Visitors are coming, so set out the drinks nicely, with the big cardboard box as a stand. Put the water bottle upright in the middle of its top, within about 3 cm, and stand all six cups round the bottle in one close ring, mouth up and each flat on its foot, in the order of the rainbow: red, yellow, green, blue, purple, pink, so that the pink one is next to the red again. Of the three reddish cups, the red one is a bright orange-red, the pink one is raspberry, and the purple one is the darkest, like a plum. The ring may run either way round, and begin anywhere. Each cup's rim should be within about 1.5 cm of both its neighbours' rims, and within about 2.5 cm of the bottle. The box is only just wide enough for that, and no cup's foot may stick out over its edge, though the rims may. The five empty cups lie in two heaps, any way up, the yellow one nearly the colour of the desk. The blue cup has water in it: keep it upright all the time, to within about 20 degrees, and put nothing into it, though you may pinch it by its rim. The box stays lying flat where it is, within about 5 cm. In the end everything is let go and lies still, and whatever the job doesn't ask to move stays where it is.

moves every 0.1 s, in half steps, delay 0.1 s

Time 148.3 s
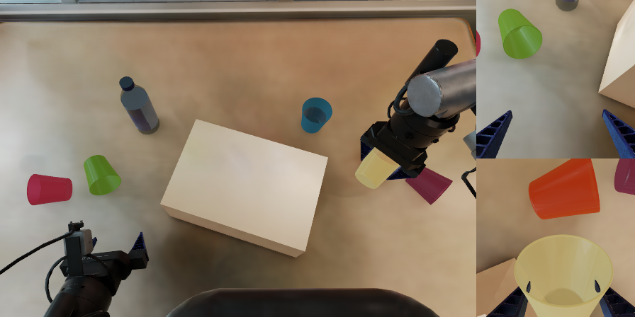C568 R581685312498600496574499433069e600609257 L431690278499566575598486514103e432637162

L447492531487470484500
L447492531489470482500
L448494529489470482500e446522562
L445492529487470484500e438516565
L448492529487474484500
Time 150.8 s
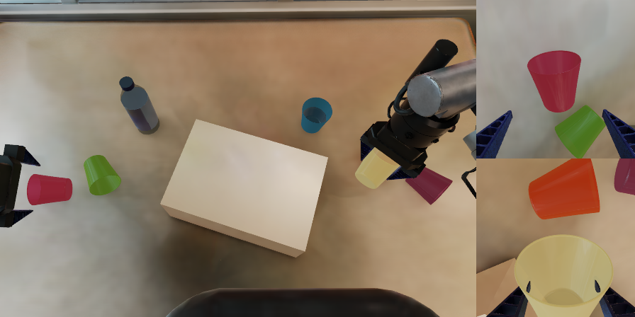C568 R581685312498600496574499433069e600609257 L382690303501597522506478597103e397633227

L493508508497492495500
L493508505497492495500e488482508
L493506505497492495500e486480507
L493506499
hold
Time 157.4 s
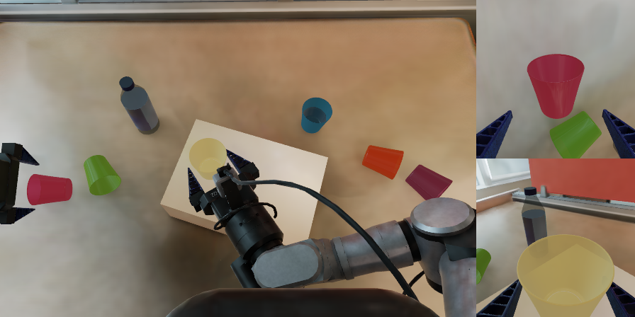C568 R484671314450519584586501551088e578627260 L380692305504598520499480598103e396630230

R510478485
R509476484
R509478484
R510478485
R510478485
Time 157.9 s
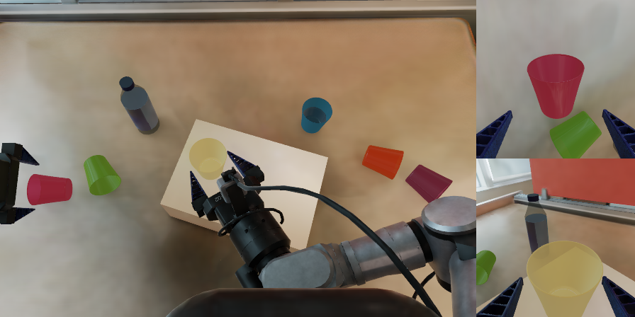C568 R486665310450519584586501551088e581625261 L380692305504598520499480598103e396630230

R509478484
R506484490
R504484493
R505478494
R503472497
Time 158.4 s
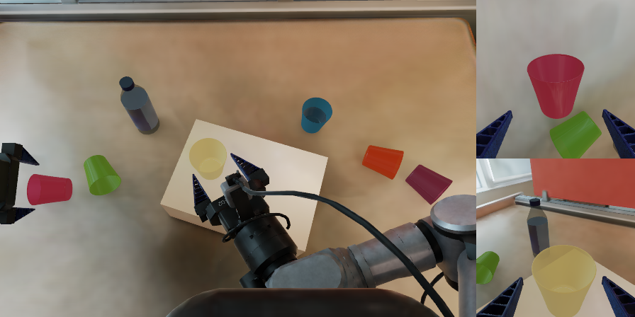C568 R488660307450519584586501551088e583623261 L380692305504598520499480598103e396630230

R502470501
R502468501
R502468501
R499468502
R499468502
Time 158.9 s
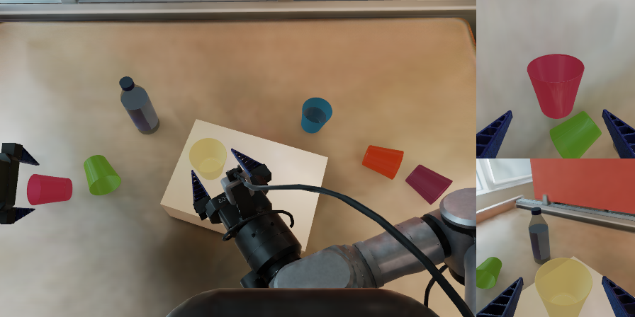C568 R488654307450519584586501551088e583620263 L380692305504598520499480598103e396630230

R502468501
R502470501
R502480501
R500480500
R502474501
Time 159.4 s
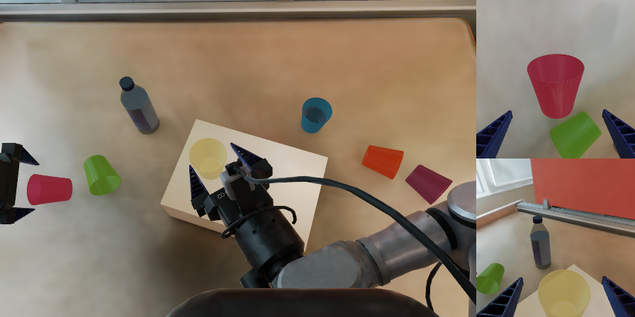C568 R488647307450519584586501551088e584616264 L380692305504598520499480598103e396630230

R500468503
R500468503
R500478500
R500490500
hold
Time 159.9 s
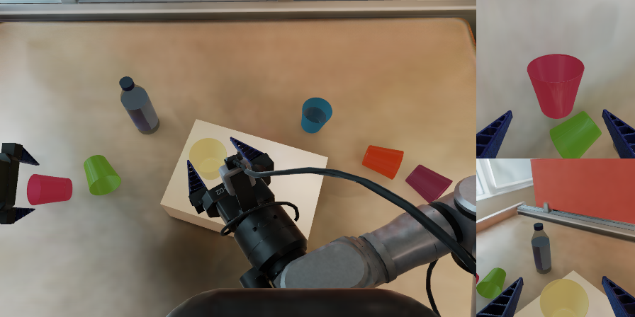C568 R487642307449519584586501551088e584614265 L380692305504598520499480598103e396630230

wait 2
R503500505e500500500
R509504511501504496500e501500498
R519510521501506490500e501504498
R526514531500508487500e504504495
R537518543502512483500e508504494
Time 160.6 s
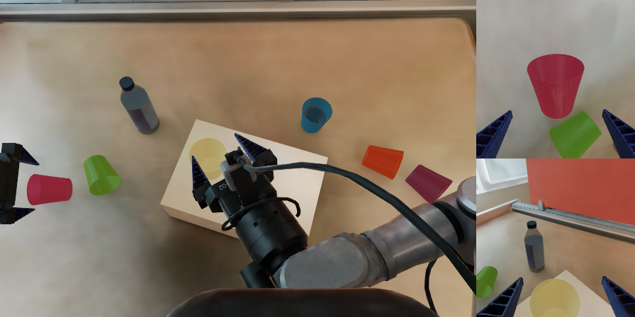C568 R492644313455522587588493547088e585615265 L380692305504598520499480598103e396630230

R548524549501514477500e507506492
R559526557500518476500e511506491
R570530560497520473500e512506489
R581534562495520469500e516506487
R594536563493520468500e520506486
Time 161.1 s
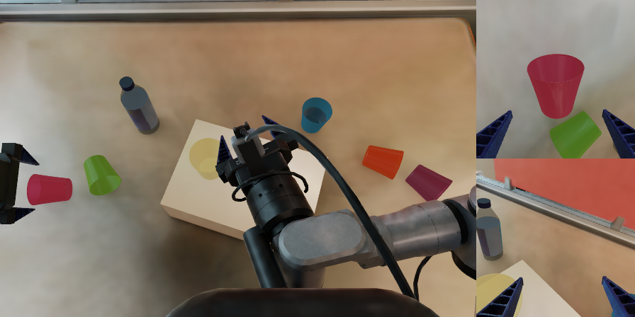C568 R510651327477533591589470534088e588616262 L380692305504598520499480598103e396630230

R606538560489520467500e522506484
R615540554485522466500e520506483
R621542549482522466500e519506484
R629546540478520465500e520504483
R638546530473520466500e523504480
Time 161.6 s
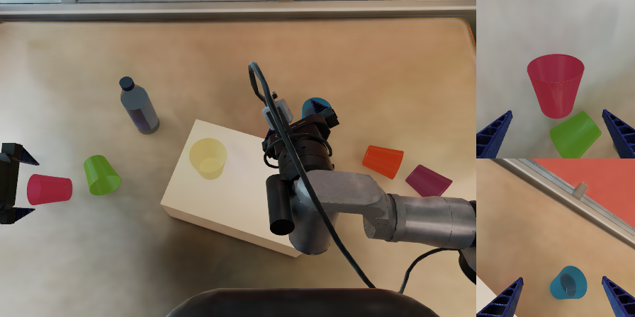C568 R537662339503549587581448527088e593617259 L380692305504598520499480598103e396630230

R642548519470520471500e524504478
R644548508466518476500e524502478
R641546495465516480500e525502477
R638544484463514484500e525502477
R631544473461510487500e524500476
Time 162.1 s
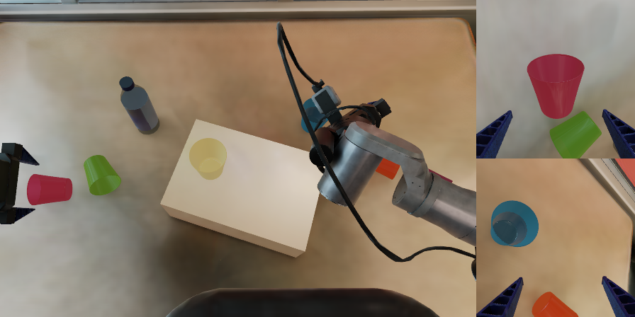C568 R573674340527571565572440536088e599617253 L380692305504598520499480598103e396630230

R625540465460508492500e522500477
R616538458462508499500e522500477
R606534451465506504500e524498476
R597530446465504507500e524496476
R584526446470502511500e521496476
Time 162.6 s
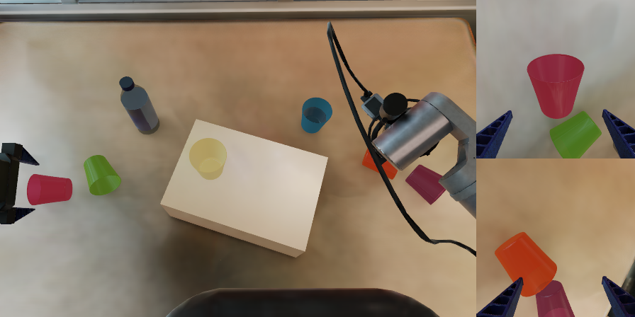C568 R603684327528590533572458555088e605616247 L380692305504598520499480598103e396630230

R573520446474500515500e521496476
R564516447476500519500e520496477
R557512452480498520500e518494479
R549508455485496521500e517494478
R540504460489496522500e515494479
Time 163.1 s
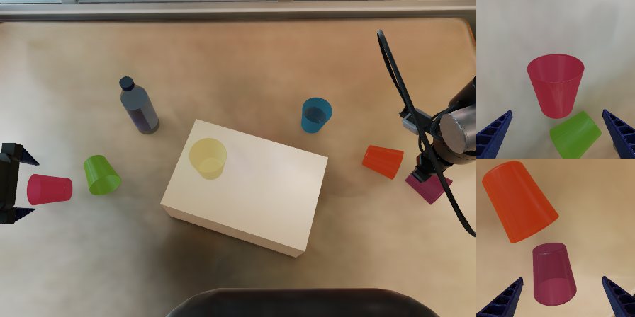C568 R616687315511598517574480564088e610615242 L380692305504598520499480598103e396630230

R533500465493498520500e514494481
R530498468496498517500e513494482
R525496474497496519500e512494484
R521494479498496517500e510494485
R519494482501498514500e509496487
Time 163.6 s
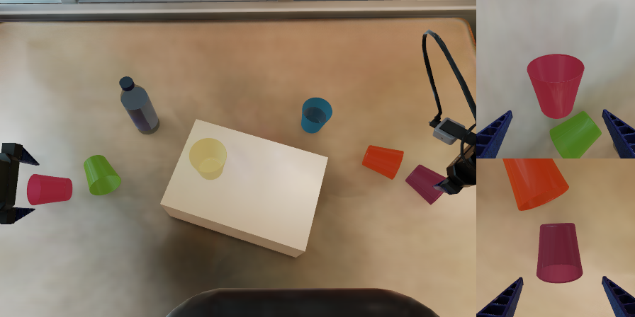C568 R623686308492599514573497568088e613613237 L380692305504598520499480598103e396630230

R513494485502498513500e507498485
R510494488502498510500e506498490
R509496492502498507500e504498493
R505500494e504498495
R504502495e503500497
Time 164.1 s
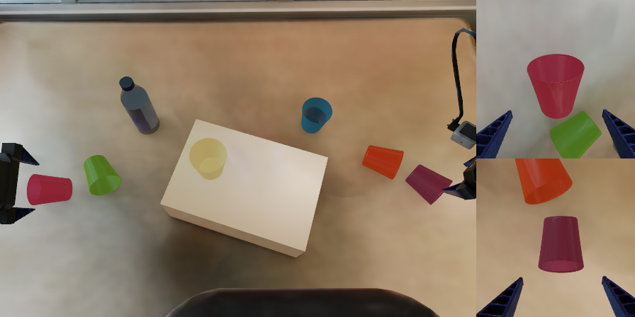C568 R624684306485598515572500570088e614613235 L380692305504598520499480598103e396630230

R503502497
hold
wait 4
R499512502500500500516
R497524503500500500516
R493530505500500500508
